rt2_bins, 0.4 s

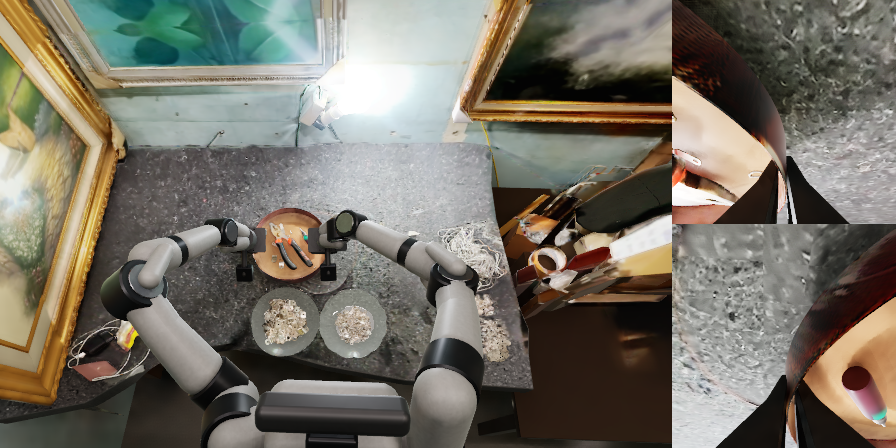R 489 44 52, 26 2 -96, -9 100 0, 5. L 487 257 49, 35 1 -94, -3 100 -1, 5. Camera -48 -11 1160, 48 3 -88, 5 -100 0

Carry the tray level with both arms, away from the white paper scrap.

0 126 175 128 128 128 128 255 127 175 128 128 128 128 255
